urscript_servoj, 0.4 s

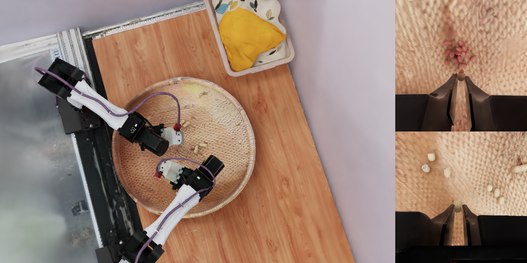R joints 34 113 92 -73 -18 -108, 297 -86 96, -23 22 -95, 63 77 3, 12. L joints -49 88 51 -34 -13 -33, 207 98 52, 36 -8 -93, -23 -97 0, 11. Camera 282 -125 1493, 6 14 -99, 96 -28 2
servoj([0.5859, 1.9664, 1.6113, -1.2753, -0.3077, -1.8926]) # right
rq_move(221) # right
servoj([-0.8554, 1.5425, 0.8947, -0.5980, -0.2306, -0.5778]) # left
rq_move(222) # left

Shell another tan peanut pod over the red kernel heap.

servoj([0.5540, 2.0236, 1.5190, -1.1746, -0.3646, -1.8918]) # right
rq_move(234) # right
servoj([-0.7673, 1.7005, 1.0816, -0.8553, -0.1001, -0.7029]) # left
rq_move(233) # left
